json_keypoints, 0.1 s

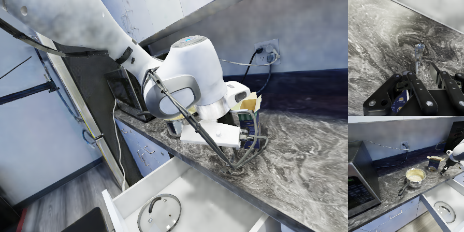R 592 -72 30, 24 11 -96, -36 93 2, 35. Camera 270 -377 356, 46 81 -36, 77 -57 -30
{"arm": {"points": [562.6, -85.1, 146.0, 601.5, -97.5, 29.9, 581.7, -46.3, 30.8]}}

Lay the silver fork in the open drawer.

{"arm": {"points": [567.6, -83.3, 136.6, 608.9, -96.6, 21.4, 588.5, -45.3, 21.4]}}
